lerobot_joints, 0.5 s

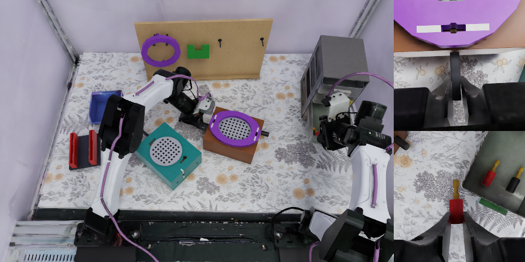R joints -23 63 50 -42 -26 -33, 267 -356 165, 66 20 -73, 31 -95 3, 15. L joints -25 135 108 -58 48 82, 386 19 46, -25 -70 -67, -94 34 0, 10. Camera -173 12 972, 50 2 -87, 1 -100 -2
{"right_j1.pos": -23.3, "right_j2.pos": 62.8, "right_j3.pos": 50.5, "right_j4.pos": -42.1, "right_j5.pos": -25.7, "right_j6.pos": -33.3, "right_grip.pos": 18, "left_j1.pos": -24.7, "left_j2.pos": 135.2, "left_j3.pos": 108.3, "left_j4.pos": -57.6, "left_j5.pos": 47.8, "left_j6.pos": 82.4, "left_grip.pos": 11}

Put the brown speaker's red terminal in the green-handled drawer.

{"right_j1.pos": -22.2, "right_j2.pos": 75.6, "right_j3.pos": 47.7, "right_j4.pos": -10.4, "right_j5.pos": -9.9, "right_j6.pos": -8.1, "right_grip.pos": 0, "left_j1.pos": -24.7, "left_j2.pos": 135.2, "left_j3.pos": 108.3, "left_j4.pos": -57.6, "left_j5.pos": 47.8, "left_j6.pos": 82.4, "left_grip.pos": 0}
